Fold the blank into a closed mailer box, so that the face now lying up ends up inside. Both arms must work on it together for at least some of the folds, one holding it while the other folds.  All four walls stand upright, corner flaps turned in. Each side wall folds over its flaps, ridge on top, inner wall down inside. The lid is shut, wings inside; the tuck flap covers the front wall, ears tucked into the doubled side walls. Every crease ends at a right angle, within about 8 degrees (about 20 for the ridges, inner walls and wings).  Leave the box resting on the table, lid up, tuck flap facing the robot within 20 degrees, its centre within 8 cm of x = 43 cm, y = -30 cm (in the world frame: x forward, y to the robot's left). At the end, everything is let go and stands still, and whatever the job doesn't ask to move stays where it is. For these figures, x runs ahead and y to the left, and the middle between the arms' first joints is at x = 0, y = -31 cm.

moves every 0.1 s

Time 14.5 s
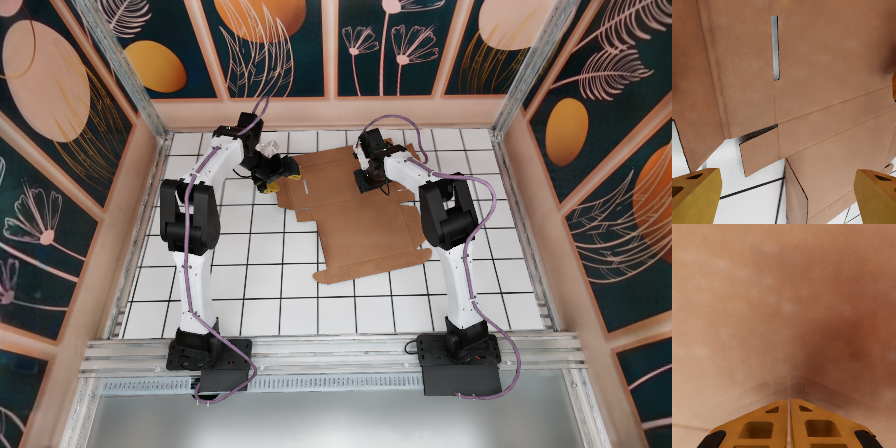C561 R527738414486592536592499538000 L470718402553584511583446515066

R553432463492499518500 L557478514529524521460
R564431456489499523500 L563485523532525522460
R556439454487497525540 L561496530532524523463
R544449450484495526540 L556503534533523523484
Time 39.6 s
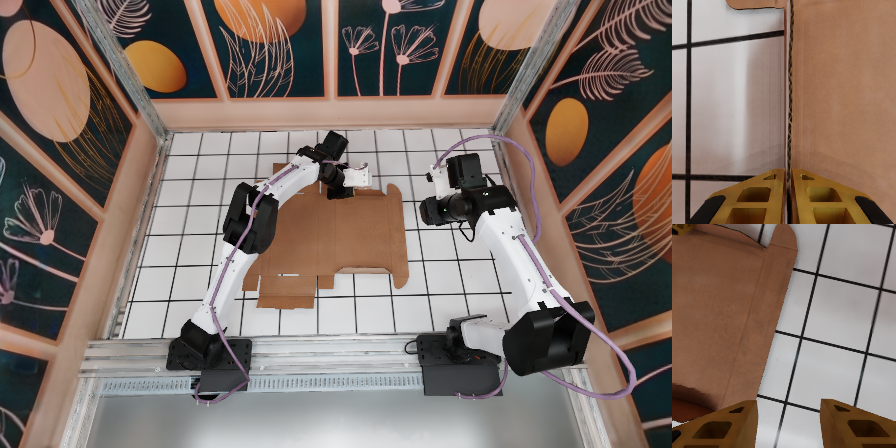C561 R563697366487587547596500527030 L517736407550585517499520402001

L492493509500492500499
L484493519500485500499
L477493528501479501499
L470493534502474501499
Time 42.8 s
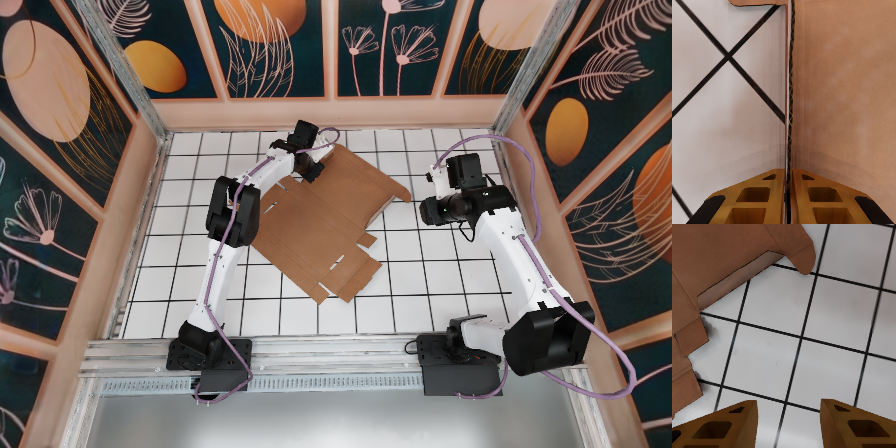C561 R563697366487587547596500527030 L485736429518586548574520436002

L507494499
L507494499
L506494499
L505495500
L504495500
L504496500
L504498500
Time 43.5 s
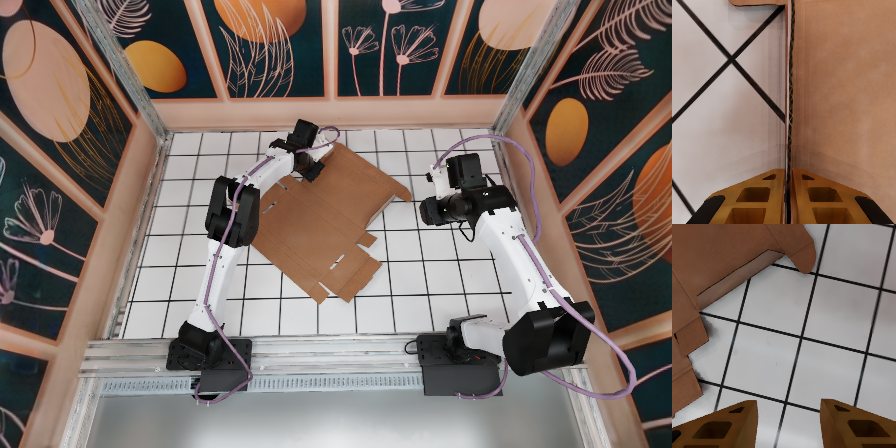C561 R563697366487587547596500527030 L485735429518586548574521436002

L503499500
L503499500
L503499500
L503499500
L503499500
L502499500
L502499501
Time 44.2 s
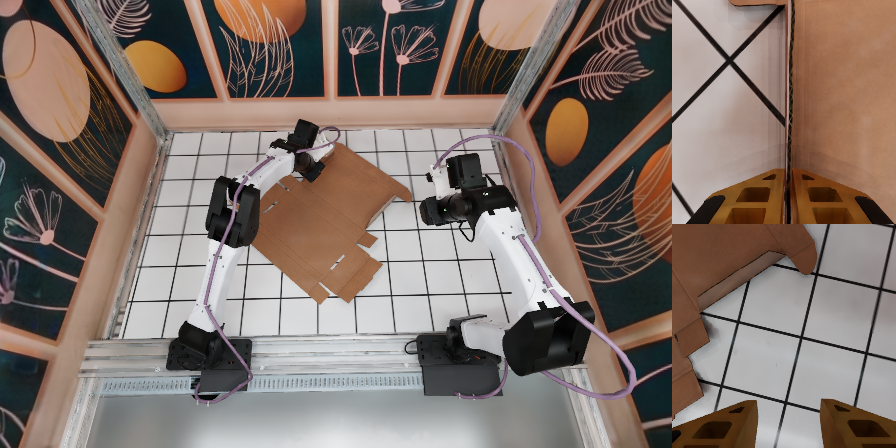C561 R563697366487587547596500527030 L486735429518586548574520435002

hold
hold
hold
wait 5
L490500503500492501498
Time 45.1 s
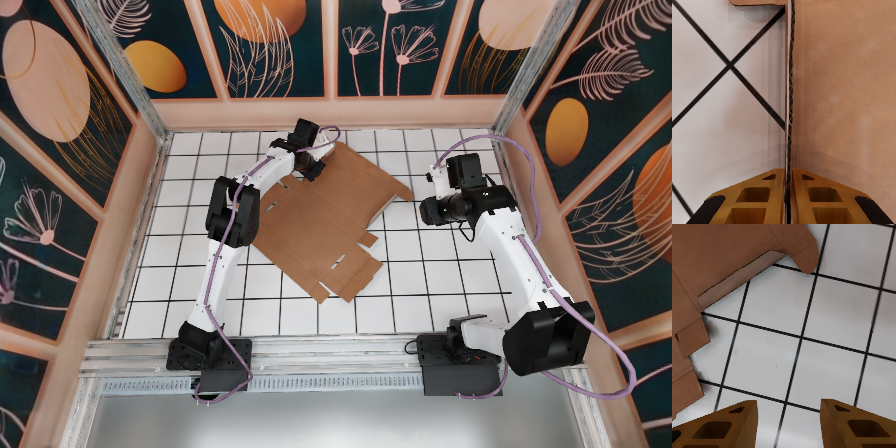C561 R563697366487587547596500527030 L486734429519585548574520436002

L481501504500485501498
R477500508501494501500 L473502505500478501498
R453501515501489501500 L467502505500474502498
R428503524502483501500 L464502503500471503498
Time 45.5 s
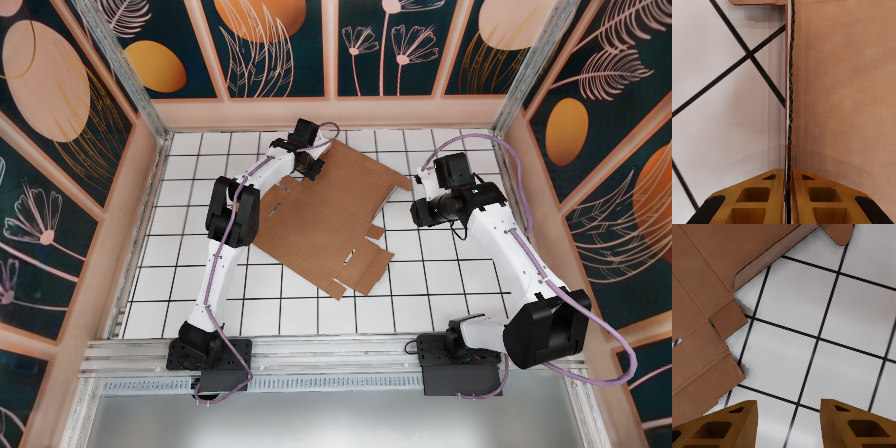C561 R554699366483589541593501536030 L484734430514585550583518448002

R418500532506481503500 L461502501500470504498
R421500536508482504470 L460502497500469504498
R424502536509482505470 L459502495500468504498
R429505534509481505488 L460502491500468505498
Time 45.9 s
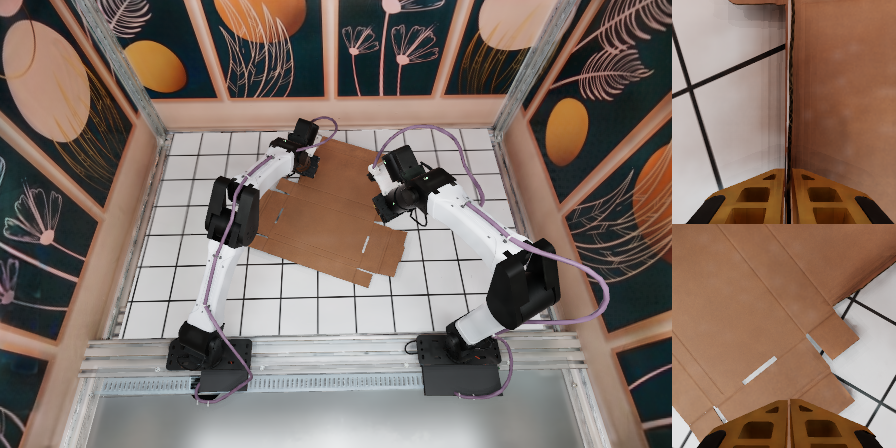C561 R530705373474589537583501555000 L478733430502585553594517470002

R431508531509479506500 L461505487499468505498
R437512527508476506500 L465509485498472506498
R441514524507474507500 L469512484498476506498
R448517520507473507500 L474513487498483506498
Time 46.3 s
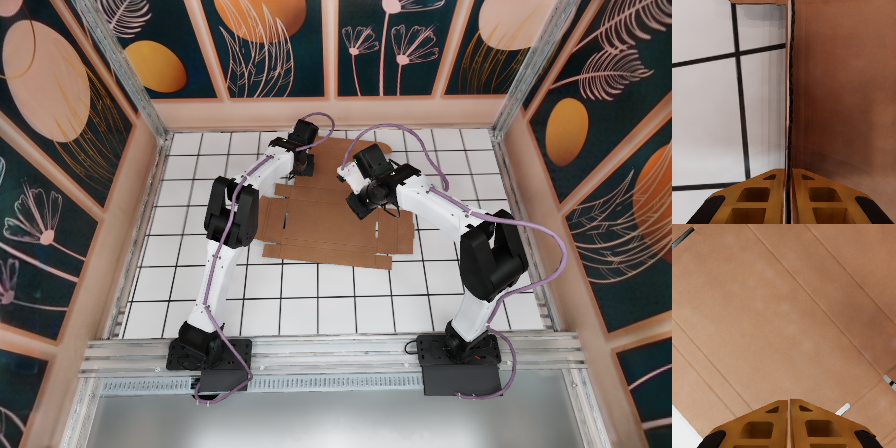C561 R514713380466588532570501571000 L472734429490585551599516493002

R453518516507472508500 L477512489498488507498
R461520511507472508500 L481509491498492507498
R467522509507471508500 L482509492498494507498
R475530507506477507500 L483508492498496507498
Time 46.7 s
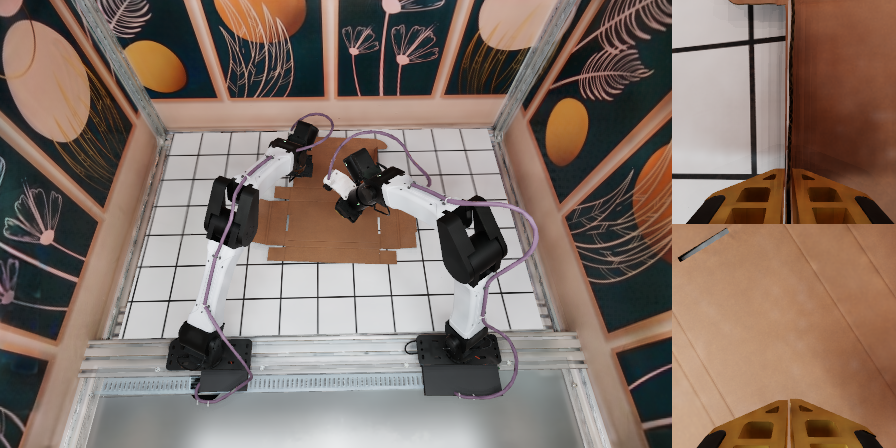C561 R506723382456586525551502586000 L471734428488585551599515498002

R482539506505484507500 L484508493498496507498
R487540503504490506500 L484508493498497507498
R492539501503494505500 L486507494498497506498
R492528504503496505500 L490505495498498505498
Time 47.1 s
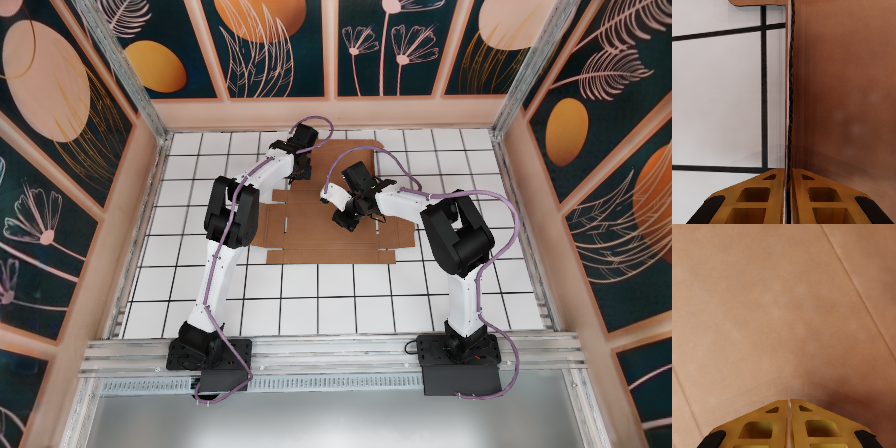C561 R504736382453586521543501590000 L468736427483585549598519500002

R492519506504497505500 L494501497499499503498
R492515505503497505500 L497501498
R494515503502497504500 L498501498
R495514501501497503500
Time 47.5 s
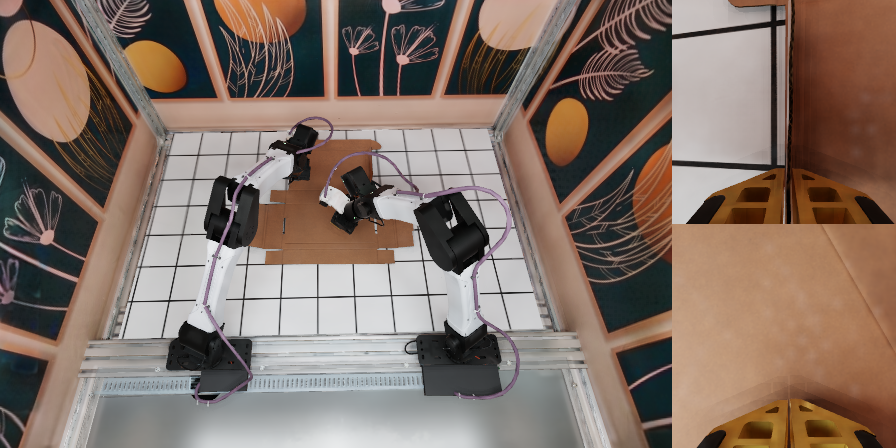C561 R502740384451584523543500590000 L467736426481585549598522501002

R496513499500497503500
R497509499500498503500
R497507498500498503500
R497506498500498503500
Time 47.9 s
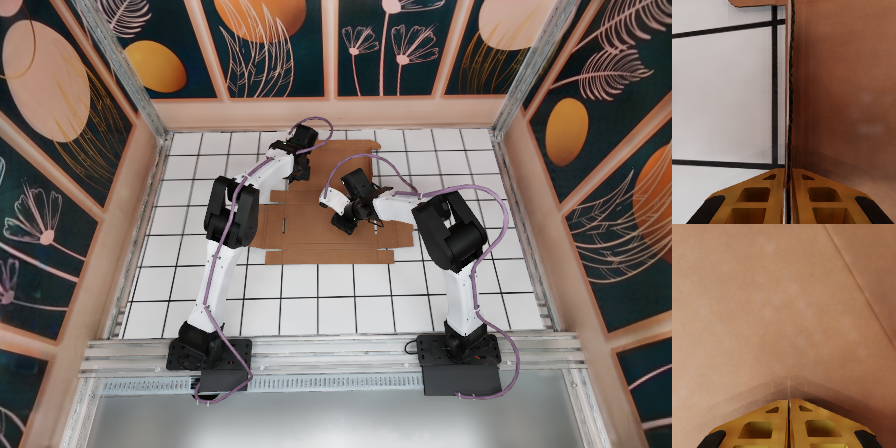C561 R502742384451584524543499590000 L467736426480585549598522501002

R498506498499498503500
R498506498499498502500
R498505498499498502500
R499505498
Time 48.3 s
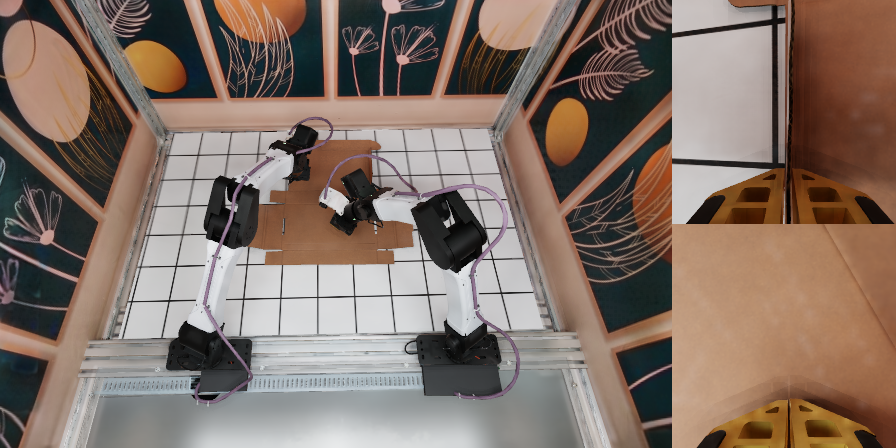C561 R502742384450583524542499591000 L467736426480585549598522501002

R499504498
R500504498
R501504497
R501504497
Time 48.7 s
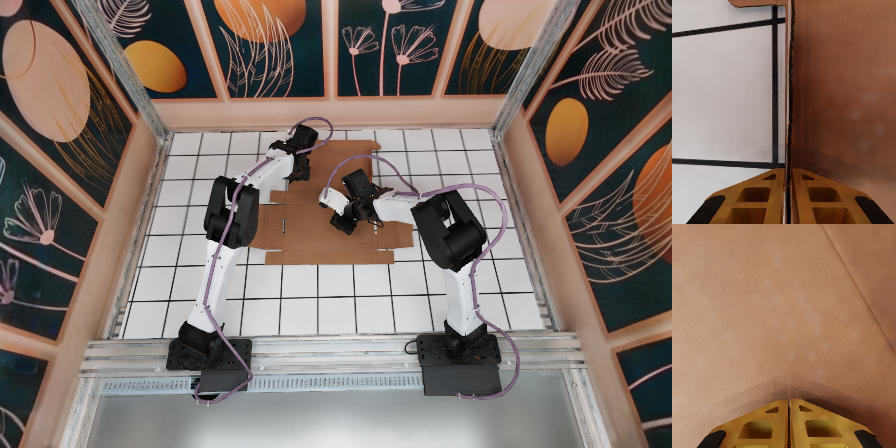C561 R501742384448582524541500591000 L467736426480585549598522501002

R502504497
R502504497
R502504497
R502504497
R502504497
R502504498
R501503499 L501497499504501499498
R500503500 L501494499507500500498
R500503500 L501489497513500500498
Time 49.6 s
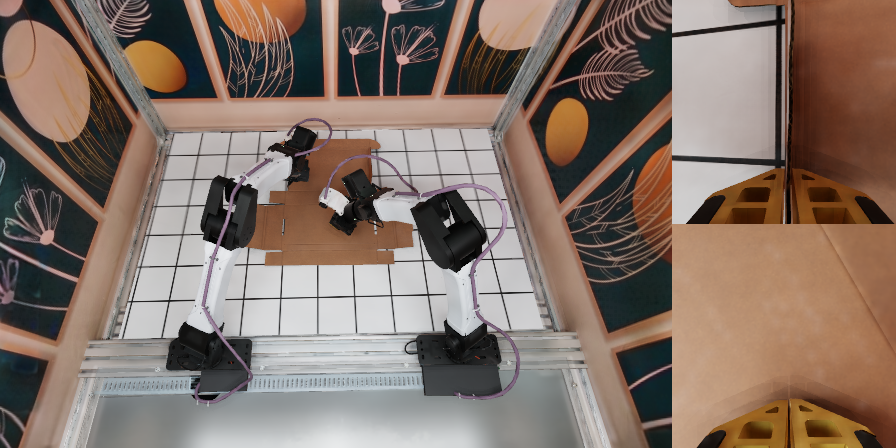C561 R501742384447582523541500591000 L467736425481584552598521503002

R501503501 L501485498518500501498
R502503502 L503481497522501502498
R503503503 L506478499525501502499
R503503503 L508477500526502503499
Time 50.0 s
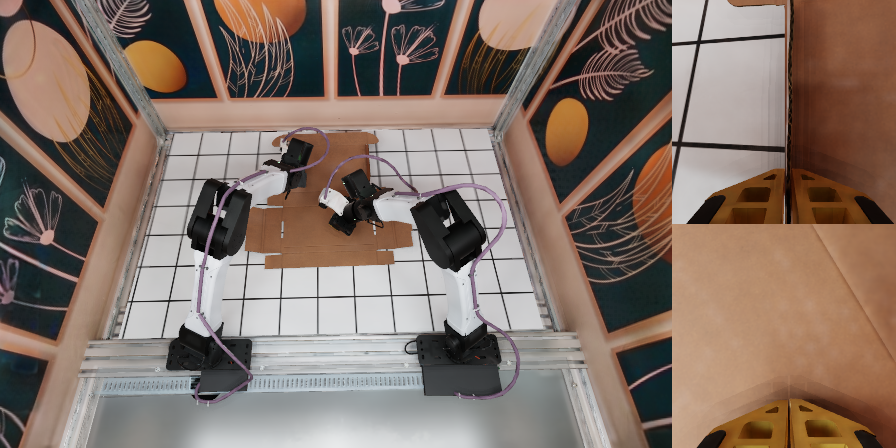C561 R500742383446581522540502592000 L465732421480573566598519508001

R503503502 L509477499527502503499
R503502502 L509477498527502503499
R503502502 L509478497527502503499
R503502502 L509478496527502503499
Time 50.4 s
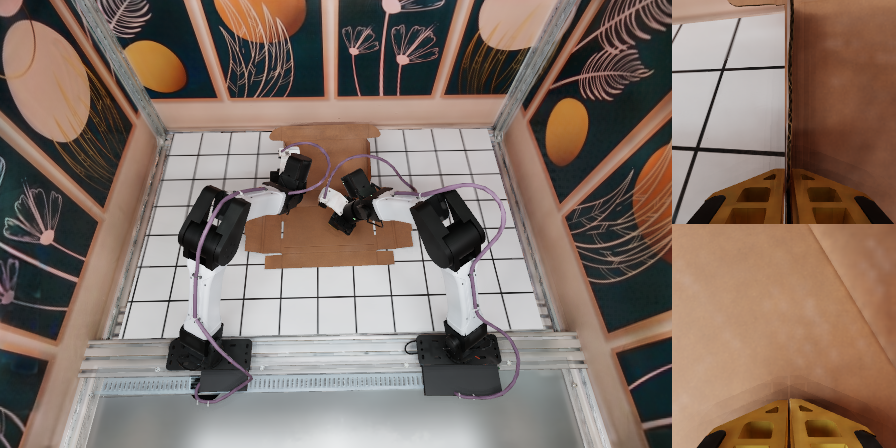C561 R500742384446581522540502592000 L465727418479555581598518513001

R503502502 L509478494527502503499
R503502502 L509480495524502503499
R503502502 L509481496521502503499
R503502502 L509484499515502503540
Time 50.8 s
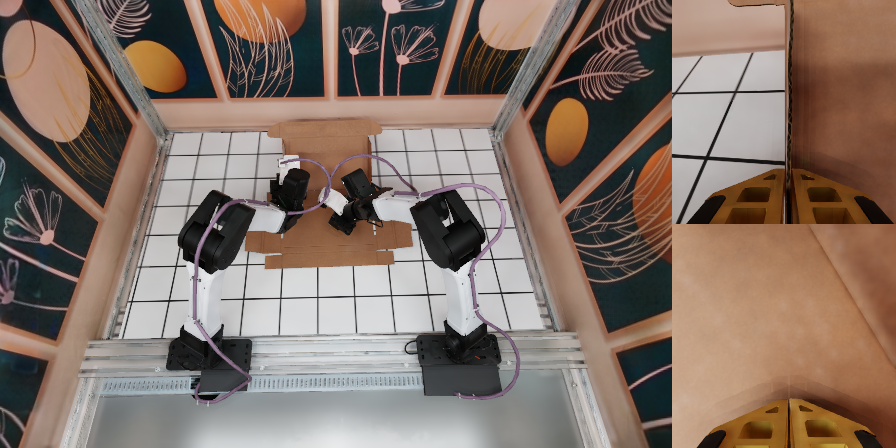C561 R500742384446581522540502592000 L465725416479540589597516516001

R504502503 L509487502510502503540
R504502503 L507488504508501501537
R503502502 L502489506507499500512
R503502502 L500491505507498499506
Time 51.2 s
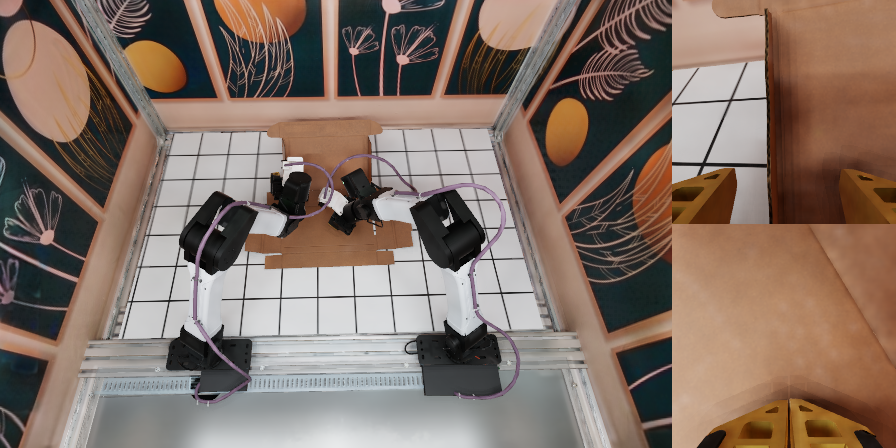C561 R500742384446581522540502592000 L467723415481536591597519513051

R503502502 L500492505506498499500
R503502502 L500493504505498499500
R503502502 L501497503504499499500
R503502502 L501501506491498499500
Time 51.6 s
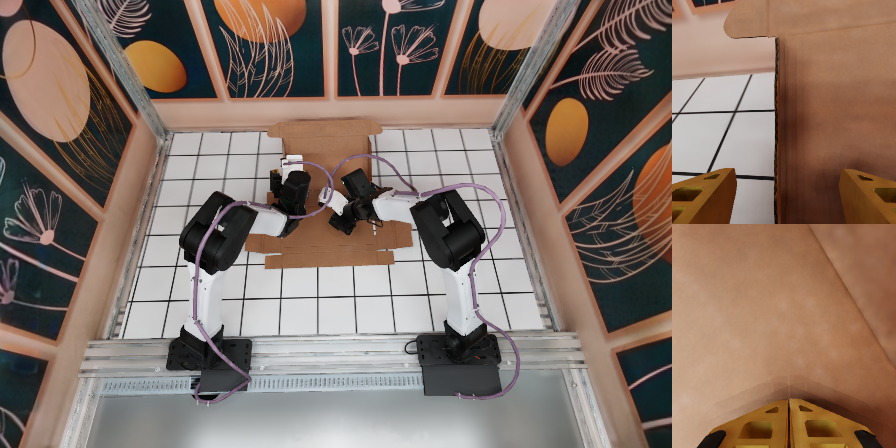C561 R500742384446581522540502592000 L467721416480532593597518515051

R503502502 L502505509479497498500
R503502502 L502507512468497497500
R503502502 L501510510461497496500
R503502502 L495522503455496496500
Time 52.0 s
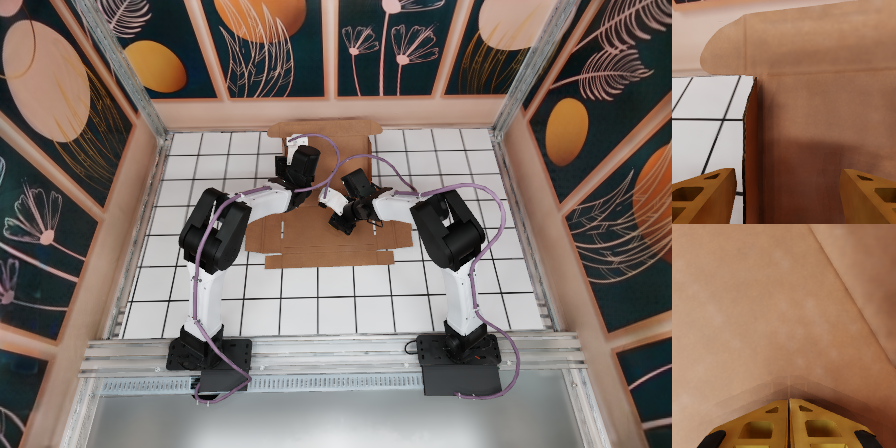C561 R500742384446581522540502592000 L471712424480547586598516514051

R503502502 L489537496449496498500
R503502502 L487550488445496499500
R503502502 L487553480443496499500
R503502503 L487546473454497500500
